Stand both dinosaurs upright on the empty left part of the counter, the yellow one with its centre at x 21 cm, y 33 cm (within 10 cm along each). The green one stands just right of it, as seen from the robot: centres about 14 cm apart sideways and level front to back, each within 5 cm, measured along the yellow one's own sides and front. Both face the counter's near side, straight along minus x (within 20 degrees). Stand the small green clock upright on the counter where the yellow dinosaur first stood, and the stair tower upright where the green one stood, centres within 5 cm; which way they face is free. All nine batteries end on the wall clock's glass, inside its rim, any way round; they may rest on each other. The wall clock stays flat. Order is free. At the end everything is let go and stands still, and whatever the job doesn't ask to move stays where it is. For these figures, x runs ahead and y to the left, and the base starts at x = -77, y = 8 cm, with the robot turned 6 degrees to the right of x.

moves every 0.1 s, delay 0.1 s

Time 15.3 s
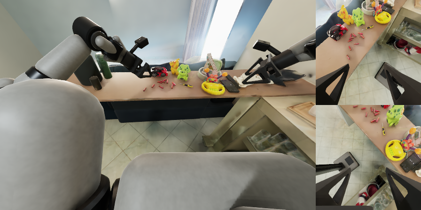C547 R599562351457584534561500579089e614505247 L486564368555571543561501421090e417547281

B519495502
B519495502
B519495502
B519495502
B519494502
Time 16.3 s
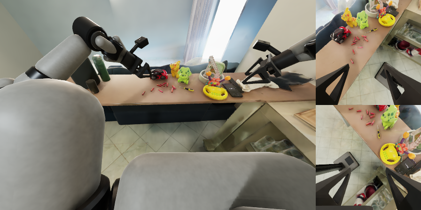C547 R599563351457584534561500579089e614505247 L486564368555571543561501421090e417547281

B519495502
B519494502
B519494502
B519494502
B519495502
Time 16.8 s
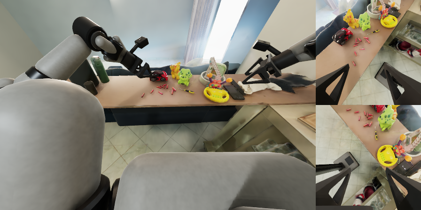C547 R598562351456584533560500580089e614504247 L485563367555571544562501421090e417546279

B519495502
B519495502
B519495502
B519494502
B519494503
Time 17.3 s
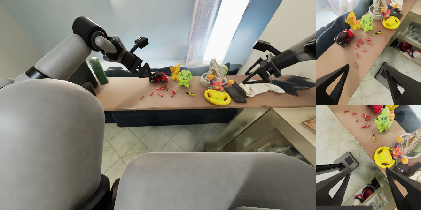C546 R602562351456584533560500580089e618504247 L489563367555571544562501421090e421546280

B519494503
B519495502
B519495502
B519495502
B519495502
